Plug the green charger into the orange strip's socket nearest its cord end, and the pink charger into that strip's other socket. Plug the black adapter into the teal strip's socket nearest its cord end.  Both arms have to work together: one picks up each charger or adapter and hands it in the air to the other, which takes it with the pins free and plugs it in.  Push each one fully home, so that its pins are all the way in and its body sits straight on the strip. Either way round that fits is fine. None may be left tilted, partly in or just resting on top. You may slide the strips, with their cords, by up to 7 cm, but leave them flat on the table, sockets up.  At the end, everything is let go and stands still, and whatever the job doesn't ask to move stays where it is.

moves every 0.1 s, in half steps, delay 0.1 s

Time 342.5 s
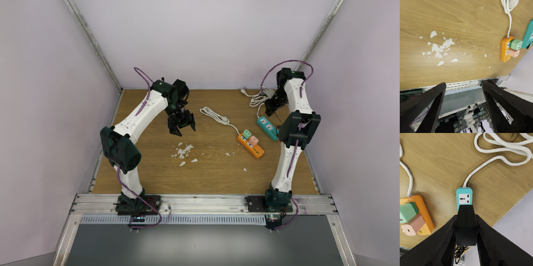C560 R597683390498600507585497553026 L488663344535593486592469524061

R496508499498506508490
R494508499496506507490
R494508499496506509490
R494508499496506509490
R494508499498506508490
R496506501498506508490
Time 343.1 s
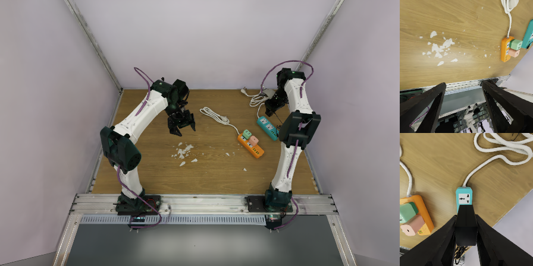C560 R597683390498600507585498553026 L488663344535593486592469524061

R496504501498506508490
R494504499498506508490
R494504499498506508490
R496504501498506508490
R494504499498506508490
R494504499498506508490
R494504499498506508490
R494504499498506508490
R494504499498506508490
R494504499498506508490
R494504499498506508490
R494504499498506508490
R496504499498506508490
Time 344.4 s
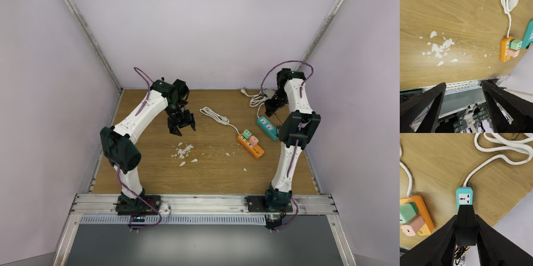C560 R597684390498600507585498553026 L488663344535593486592469524061

R498504500499504506490
hold
hold
hold
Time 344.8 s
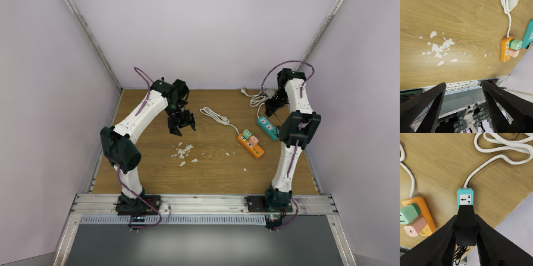C560 R596684390496600507586500551026 L488663344535593486592469524061

hold
R502510502
R503516505498500500490
R507526506
R509536506496500499490
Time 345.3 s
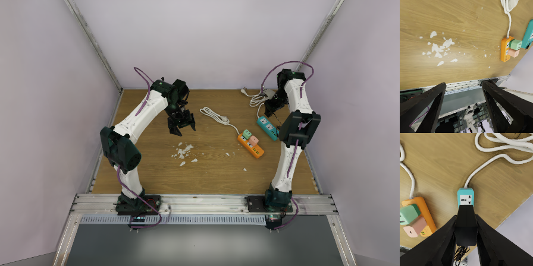C560 R596685390495600506586501551026 L488663344535593486592469524061

R509532506
R507530506
R505528503497498497490
R503526503
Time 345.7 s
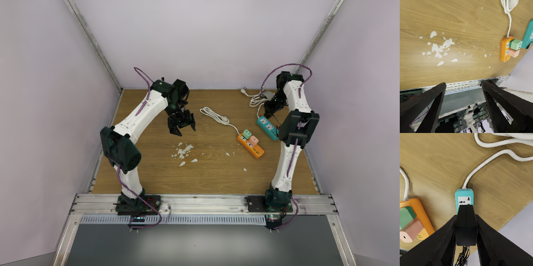C560 R597689391495600504586502550026 L488663344535593486592469524061

R503526503
R503524503
R502524500
R502518500
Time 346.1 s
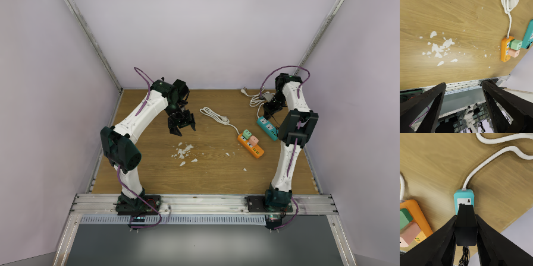C560 R597693391495600503586503550026 L488663344535593486592469524061

R502514500
R503506503
R503504503
hold
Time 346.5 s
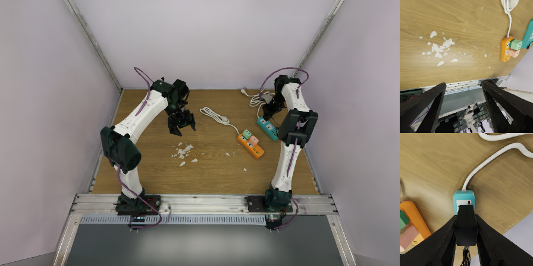C560 R597694391495600503586503550026 L488663344535593486592469524061

hold
hold
hold
hold
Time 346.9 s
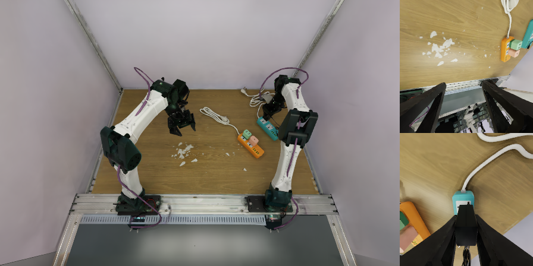C560 R597695391494600503586503550026 L488663344535593486592469524061

hold
R500494500
R500494500
R500494500
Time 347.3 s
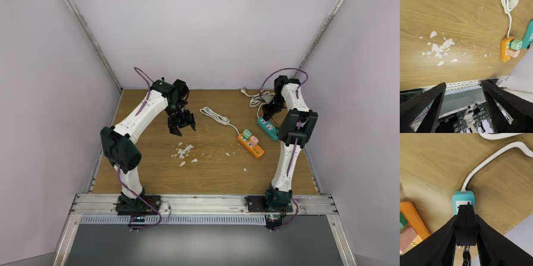C560 R597696391495600503586503550026 L488663344535593486592469524061

R500494500
R500492502
R500492502
R498492502
R498496502
R498496502
R500496502
R498496500
R500508502500500500490
R499510504500502500490
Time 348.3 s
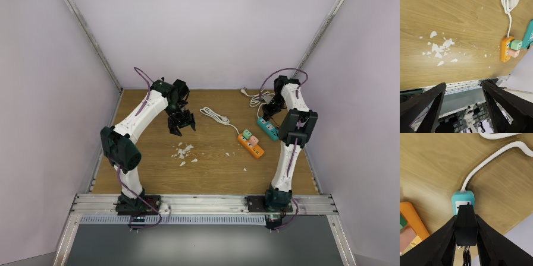C560 R598696391495600503586503550026 L488663344535593486592469524061

R501512506502498500490
R500514508502492498490
R502514511502498500490
R502512511500504500490
R503510513502500500490
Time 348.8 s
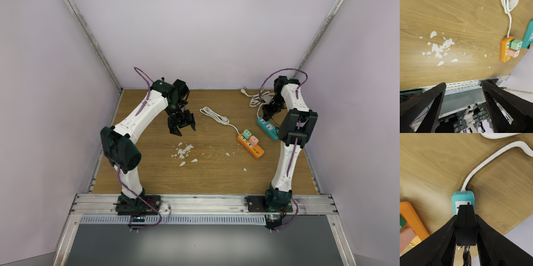C560 R598696391495600503586503551026 L488663344535593486592469524061

R503510515502494498490
R505510515502498498490
R504510517502504500490
R506510518500502500490
R506512520
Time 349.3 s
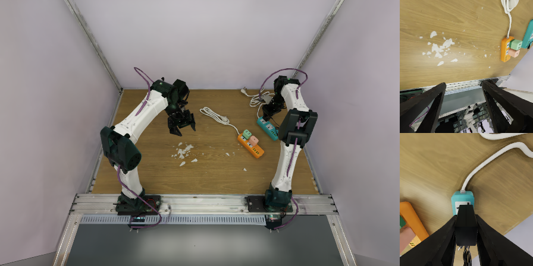C560 R598696392495600503586503551026 L488663344535593486592469524061

R505514515
R504512511
R501506504
R500502500
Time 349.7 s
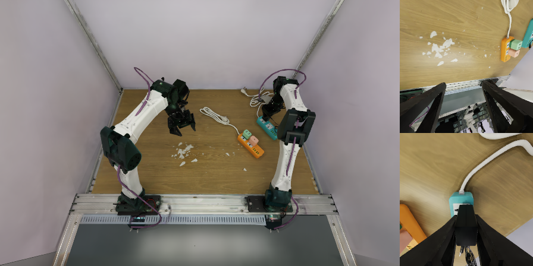C560 R598698393495600502586503551026 L488663344535593486592469524061

hold
hold
hold
R500496500
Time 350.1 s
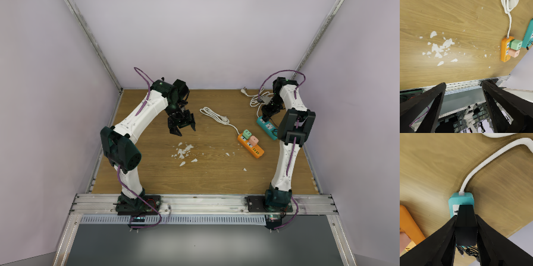C560 R598700393495600502586503551026 L488663344535593486592469524061

R500500500500500500490
hold
hold
hold
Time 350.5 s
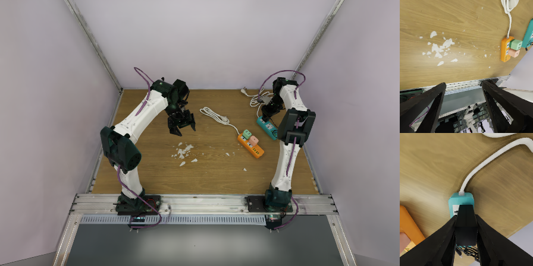C560 R598700393495600502586503551026 L488663344535593486592469524061

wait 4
R500506502
R502514502
R502522502500500502490
R500530500
R500536500
R502544500497500503490
R502550500
R502558500493500503490
R502566500493500503490
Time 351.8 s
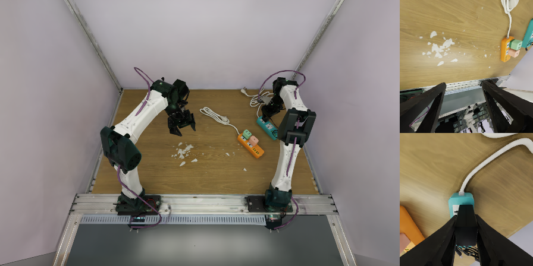C560 R598700393495600503586503551026 L488663344535593486592469524061

R502572500493500503490
R502580500493500503490
R502586502493500503490
R502594502491500502490
R502602502491500502490
R503608503489500504490
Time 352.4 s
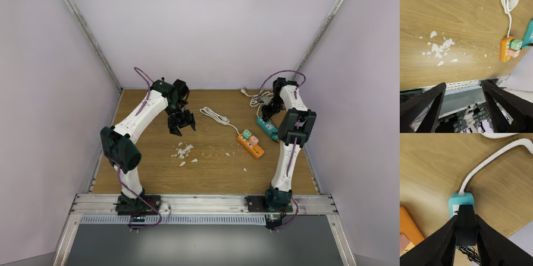C560 R598700393495600503586502551026 L488663344535593486592469524061

R502616502489500504490
R500500500500500500490
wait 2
R500504500
R500504500500500500524
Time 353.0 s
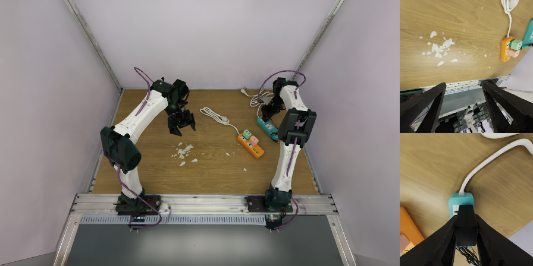C560 R598700393495600503586502551026 L488663344535593486592469524061

R500504500500500500524
R500504500500500500521
R500504500
R498504500
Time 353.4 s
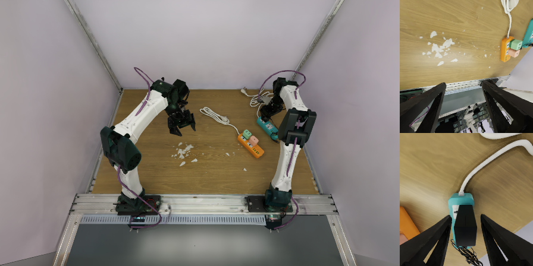C560 R598700393495600504586502551048 L488663344535593486592469524061

R498504498
R498504498
R498504498
R498504498
R498492498
R498480498
R498458498
R500438502
R498428498
R498434489493500503500
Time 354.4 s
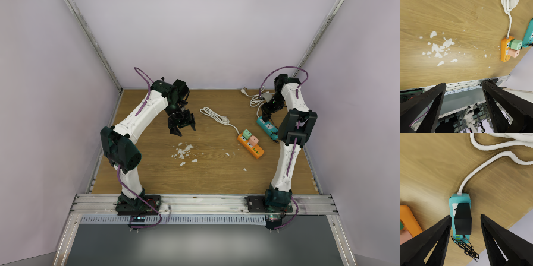C560 R598693395496600508586499551048 L488663344535593486592469524061

R496466481487500503500
R495494476485500503500
R496514472483500502500
R497516477487500503500
